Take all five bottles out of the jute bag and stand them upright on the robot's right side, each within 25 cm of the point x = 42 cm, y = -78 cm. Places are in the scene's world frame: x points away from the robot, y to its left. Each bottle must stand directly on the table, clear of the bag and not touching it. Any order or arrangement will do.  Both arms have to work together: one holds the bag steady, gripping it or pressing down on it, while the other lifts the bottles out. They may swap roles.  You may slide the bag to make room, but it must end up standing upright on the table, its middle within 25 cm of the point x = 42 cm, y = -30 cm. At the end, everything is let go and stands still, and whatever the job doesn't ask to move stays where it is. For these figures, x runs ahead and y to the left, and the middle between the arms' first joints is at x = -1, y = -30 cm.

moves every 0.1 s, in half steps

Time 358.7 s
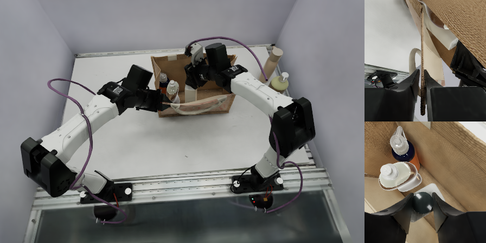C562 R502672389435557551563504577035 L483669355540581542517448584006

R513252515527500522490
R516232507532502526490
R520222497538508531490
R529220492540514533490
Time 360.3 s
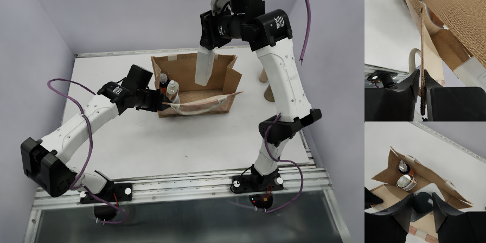C562 R513619387448553567580503560034 L483669355540581542517448584006

R503352492548498529490
R503362492546498529490
R500376494542496525490
R498398500535496520490
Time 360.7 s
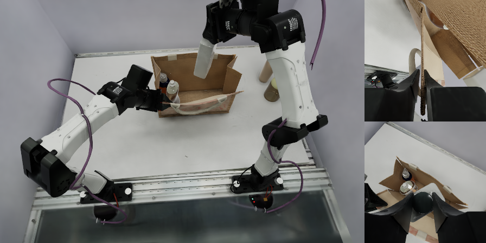C562 R515607384444541572579502561034 L483669355540581543517448584006

R491432511525498514490
R484470525515498509490
R484500531508500503490
R484512529
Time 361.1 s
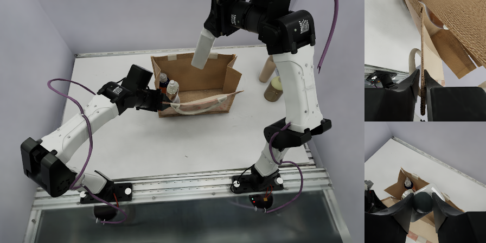C562 R515601384441532574578501562034 L483669355540581543516448584006

R491510521
R495500514
R495500512
R497506510
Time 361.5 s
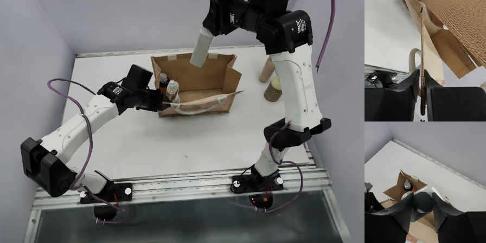C562 R514600385441530575578500562034 L483669355540581543516448584006

R497510508
R498512506
R500510504
R500508502
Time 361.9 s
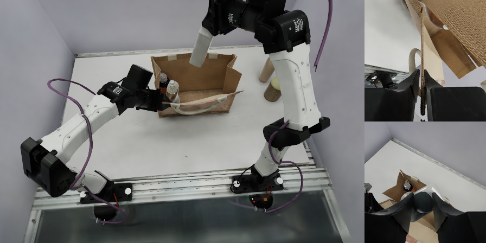C562 R514601386441531574578501562034 L483669355540581543516448584006

R502504500
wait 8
R524500508500508500490
R545500515500514500490
R584498532500526502490
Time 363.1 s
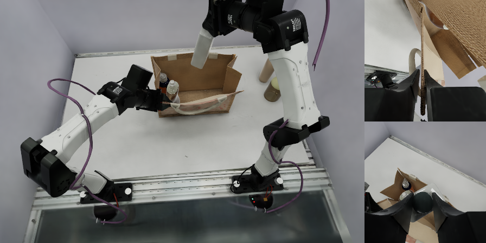C562 R515604388443534575580501560034 L483669355540581543516448584006

R619486542504538502490
R647472546510546505490
R659462545514552505490
R662458543516552505490
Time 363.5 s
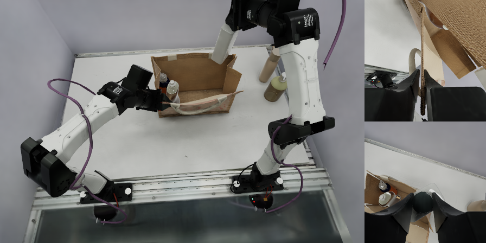C562 R537607399463536585592500540034 L483669355540581543516448584006

R660454543516552505490
R655458546516552507490
R653462550514552507490
R638494565508546505490
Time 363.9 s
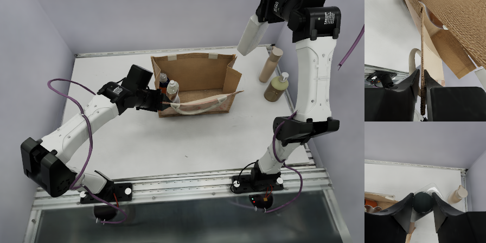C562 R562605406487533593599498514034 L483669355540581543516448584006

R625526578502540504490
R587580578490526503490
R555614576482514503490
R523638572478504503490
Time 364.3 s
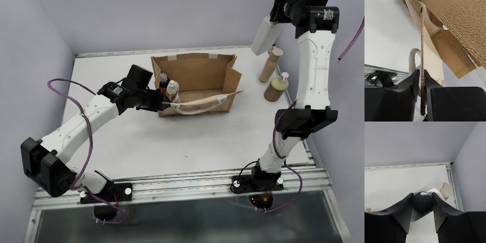C562 R577618417501540592600498500034 L483669355540581543516448584006

R507642569478498503490
R500634564484494503490
R496628558488492501490
R497624546492492501490
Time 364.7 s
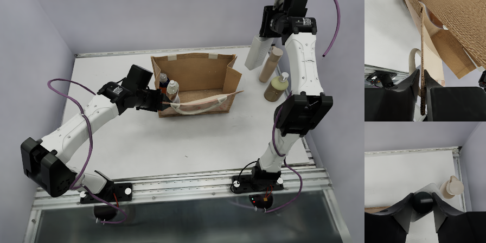C562 R577643425500553585600499501034 L483669355540581543516448584006

R497622538496494502490
R500622526
R501620518506496500490
R501596512510498501490
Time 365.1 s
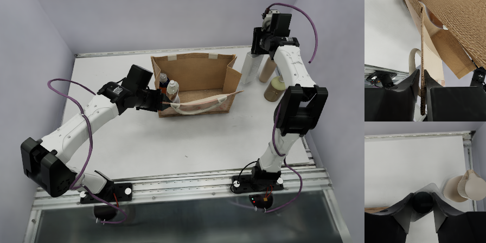C562 R577670427498560580600499503034 L483669355540581543516448584006

R501564510514498501490
R501514514518498501490
R501508508514498501490
R502514496
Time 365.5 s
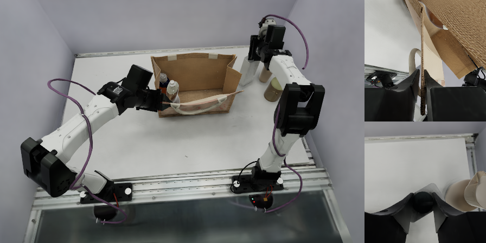C562 R577675430498552585600498503034 L483669355540581543516448584006

R501518490
R501518484494498502523
R501518480490500501523
R501518480490500503522
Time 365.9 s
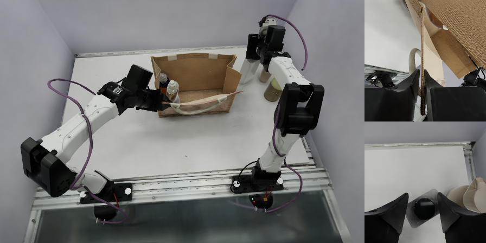C562 R577673432498546589600498503055 L483669355540581543516448584006

R502528472484500503500
R500538468480500503500
R500544464476500502500
R500546464476500502500
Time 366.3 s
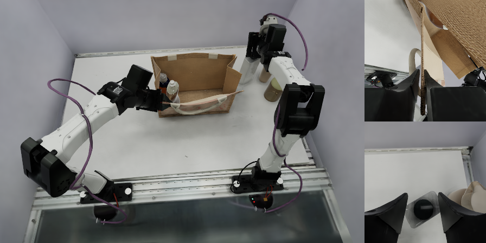C562 R577671433498544590600498503056 L483669355540581543516448584006

R500548464476500502500
R500548468476500502500
R498544474480500503500
R497532480484500503500
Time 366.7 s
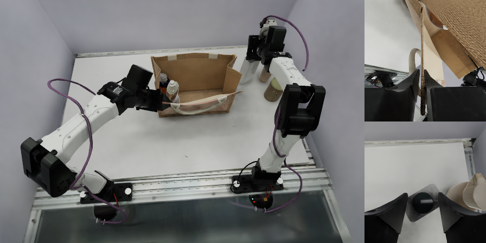C562 R577675430498550587600498503056 L483669355540581543516448584006

R497522486488500501500
R499514492492500501500
R498514494494500502500
R500514494
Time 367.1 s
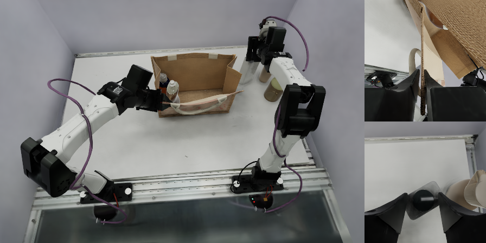C562 R577675429497551586600499504056 L483669355540581543516448584006

R500512496
R500512496
R500512496
R500512496
R500512496
R500510496
R500510496
R500510496
R500510498
R498510498
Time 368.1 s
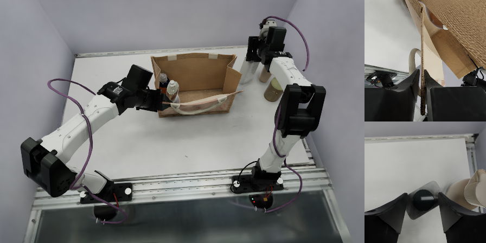C562 R577675429497552586600499504056 L483669355540581543516448584006

R500510498
R500510498
R500510498
R500510498
R500510498
R500508498
R500508498
R500508498
R500508500
R500508500
R500508500
R500508500
R500508500
R500492496
R500476494
R493444487
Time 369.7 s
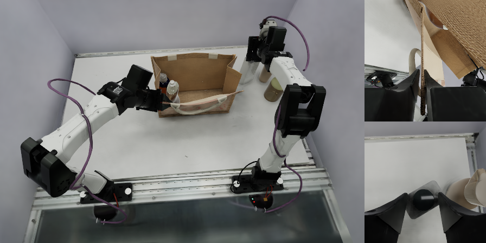C562 R577675428497553585600500504056 L483669355540581543516448584006

R487414479500498500500
R455382457506492498500
R424348439514488499500
R397314427526482500500
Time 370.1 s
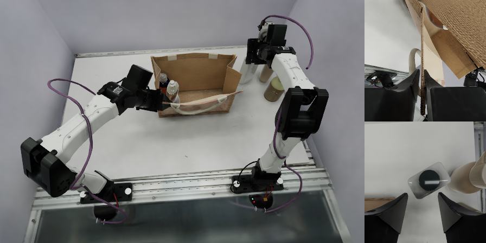C562 R573674419494564576600501506056 L483669355540581543516448584006

R374286430536478500500
R366290435540472503500
R364308439540470505500
R354342442536460506500
